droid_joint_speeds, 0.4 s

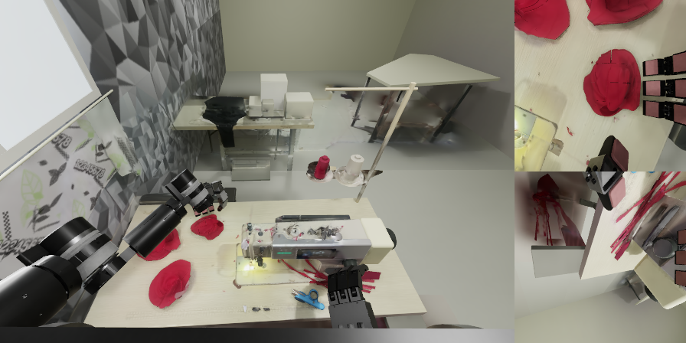R joints 56 -100 -93 -79 -7 -49 -50, 288 -293 106, 61 29 -73, 67 -69 29, 106, tips -34 87 165, 41 198 217, 36 224 192, 34 245 163. L joints 25 97 137 36 9 -66 114, 702 203 92, 50 -63 -60, -11 -73 68, 75, tips -27 -96 160, -11 -174 183, -14 -196 157, -17 -215 129. Torso joints 14. Base. Camera 107 0 884, 73 1 -68, 0 -100 -1

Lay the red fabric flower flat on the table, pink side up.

[0.00, 0.00, 0.00, 0.00, 0.00, 0.00, 0.00, 0.09, 0.000, 0.000, 0.000, 0.000, 0.000, 0.000, 0.000, 0.000, 0.000, 0.000, 0.000, 0.000, 0.03, -0.04, -0.03, 0.24, 0.00, -0.18, 0.06, 0.38, 0.000, 0.000, 0.000, 0.000, 0.000, 0.000, 0.000, 0.000, 0.000, 0.000, 0.000, 0.000, 0.000, 0.000, 0.000, 0.000]
